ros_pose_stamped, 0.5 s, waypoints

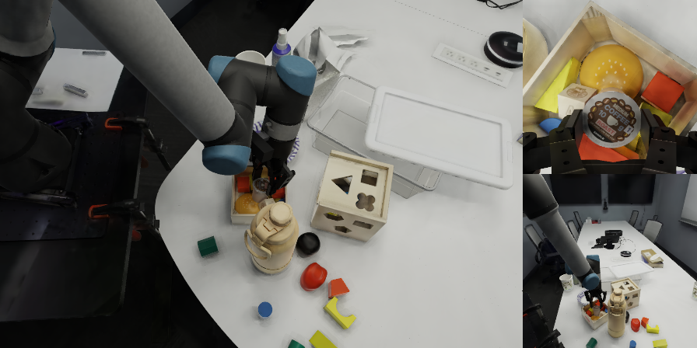R 474 -30 68, -23 -31 -92, -55 82 -14, 45. Camera 446 -373 791, 3 45 -89, 100 -7 0
pose: {position: {x: 0.4745, y: -0.0301, z: 0.0681}, orientation: {x: 0.270, y: -0.942, z: 0.121, w: 0.156}}
gripper: {position: 0.0453}

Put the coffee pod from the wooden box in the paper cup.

pose: {position: {x: 0.4831, y: -0.0210, z: 0.0977}, orientation: {x: 0.266, y: -0.944, z: 0.120, w: 0.156}}
gripper: {position: 0.0053}
